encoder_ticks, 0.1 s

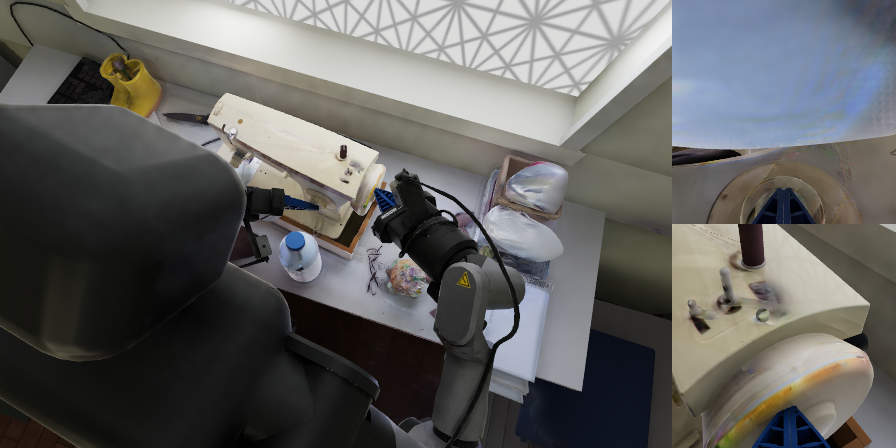R joints 0 -44 -8 -123 93 -64 44, 360 -148 259, 42 75 -51, 87 -49 2, 0. L joints 10 22 -25 -122 -121 -42 63, 302 -29 174, 45 -81 -38, -2 42 -91, 0. Camera 71 -205 962, 27 14 -95, 47 -88 0
2052,1545,1958,650,3109,1319,2544,0,2161,2293,1759,656,668,1572,2768,0

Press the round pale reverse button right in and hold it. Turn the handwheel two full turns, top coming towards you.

2124,1573,1965,632,3106,1333,2490,0,2159,2291,1763,657,667,1577,2769,0
